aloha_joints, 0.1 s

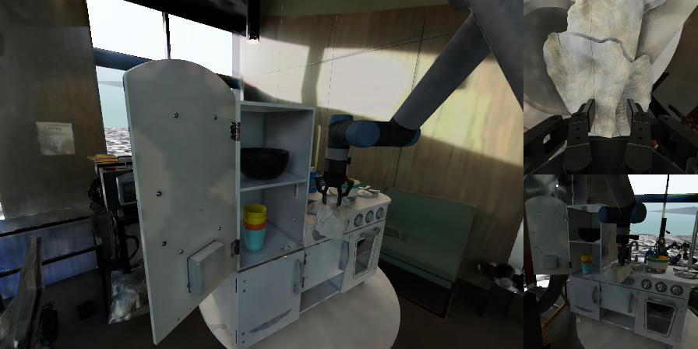R joints -208 -58 107 -139 -90 33, 576 -158 507, 0 1 -100, -88 -48 0, 37. Camera 150 491 776, 77 -59 -24, -60 -80 3
[-3.637, -1.004, 1.865, -2.430, -1.566, 0.575, 0.44]

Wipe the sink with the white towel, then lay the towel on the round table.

[-3.641, -0.958, 1.876, -2.483, -1.564, 0.575, 0.44]
